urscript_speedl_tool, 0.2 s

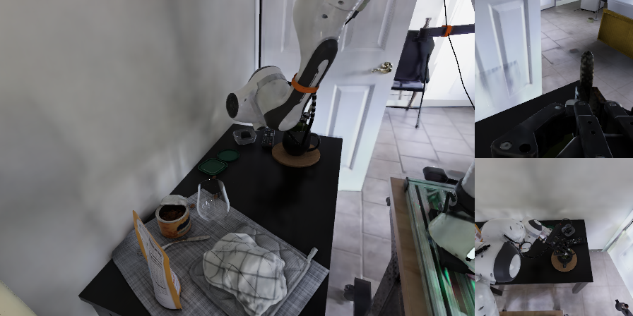R 234 391 872, 76 35 55, 60 -1 -80, 11. Camera 545, -2 54 84, 100 3 0

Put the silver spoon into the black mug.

speedl(in_tool([-0.002, 0.000, 0.000, -0.02, 0.00, 0.00]), a=5)
rq_move(255)
